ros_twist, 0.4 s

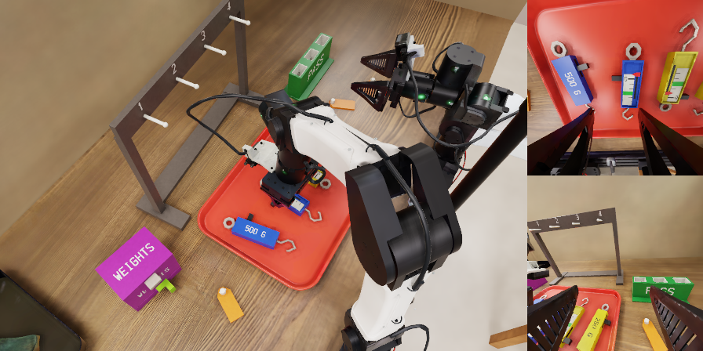R 243 -217 198, 99 17 -4, 16 -98 -11, 93. L 263 67 91, 6 1 -100, -9 -100 -2, 57. Camera 110 415 794, 26 -44 -86, -86 -51 0

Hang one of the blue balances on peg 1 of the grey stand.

right_twist: {linear: {x: 0.000, y: 0.000, z: 0.000}, angular: {x: 0.00, y: 0.00, z: 0.00}}
right_gripper: {position: 0.093}
left_twist: {linear: {x: -0.002, y: -0.022, z: -0.028}, angular: {x: 0.00, y: 0.04, z: -0.01}}
left_gripper: {position: 0.056}
